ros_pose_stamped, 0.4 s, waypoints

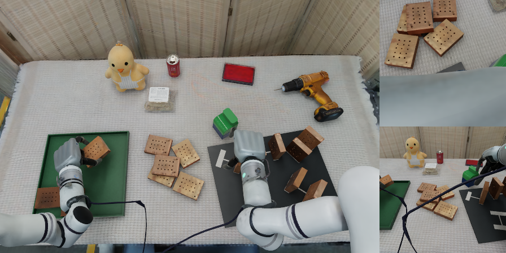R 451 -139 143, 16 57 -80, 96 -28 -1, 91, tips -23 73 143, -26 152 150, -37 81 95, -41 87 70, -53 92 57. L 485 306 83, 37 -46 -81, 79 61 2, 64, tips 0 83 133, 14 139 149, 23 82 97, 37 84 82, 59 86 88. Camera 197 -27 902, 41 1 -91, -3 -100 -2
right_pose: {position: {x: 0.4510, y: -0.1393, z: 0.1426}, orientation: {x: -0.761, y: -0.568, z: -0.248, w: 0.191}}
right_gripper: {position: 0.0906}
right_thumb: {thumb_x: -0.0231, thumb_y: 0.0729, thumb_z: 0.1427}
right_index: {index_x: -0.0265, index_y: 0.1515, index_z: 0.1496}
right_middle: {middle_x: -0.0366, middle_y: 0.0810, middle_z: 0.0946}
right_ring: {ring_x: -0.0412, ring_y: 0.0869, ring_z: 0.0703}
right_little: {little_x: -0.0534, little_y: 0.0915, little_z: 0.0574}
left_pose: {position: {x: 0.4852, y: 0.3062, z: 0.0834}, orientation: {x: 0.420, y: 0.852, z: -0.130, w: 0.283}}
left_gripper: {position: 0.0639}
left_thumb: {thumb_x: -0.0004, thumb_y: 0.0833, thumb_z: 0.1334}
left_index: {index_x: 0.0135, index_y: 0.1389, index_z: 0.1486}
left_middle: {middle_x: 0.0227, middle_y: 0.0818, middle_z: 0.0969}
left_ring: {ring_x: 0.0370, ring_y: 0.0839, ring_z: 0.0820}
left_little: {little_x: 0.0592, little_y: 0.0855, little_z: 0.0876}

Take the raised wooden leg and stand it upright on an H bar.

right_pose: {position: {x: 0.4591, y: -0.0404, z: 0.1823}, orientation: {x: -0.679, y: -0.612, z: -0.297, w: 0.276}}
right_gripper: {position: 0.0961}
right_thumb: {thumb_x: -0.0230, thumb_y: 0.0732, thumb_z: 0.1426}
right_index: {index_x: -0.0266, index_y: 0.1513, index_z: 0.1496}
left_pose: {position: {x: 0.4721, y: 0.1725, z: 0.1335}, orientation: {x: 0.554, y: 0.713, z: -0.247, w: 0.352}}
left_gripper: {position: 0.0193}
left_index: {index_x: 0.0135, index_y: 0.1392, index_z: 0.1486}
